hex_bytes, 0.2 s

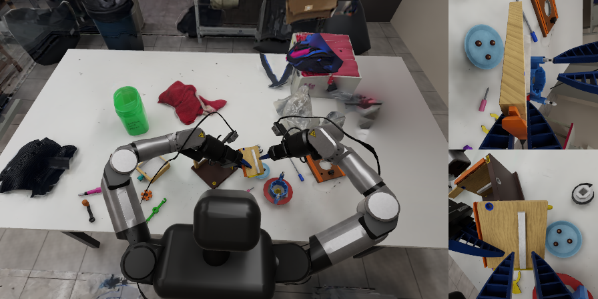R 159 879 537, -59 78 21, 77 46 43, 22. L 94 911 512, 79 60 -11, 57 -79 -22, 12. Camera 1051, 0 83 55, 100 0 0

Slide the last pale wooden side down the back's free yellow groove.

8098017F07FF808801C63800800800800800800FFF
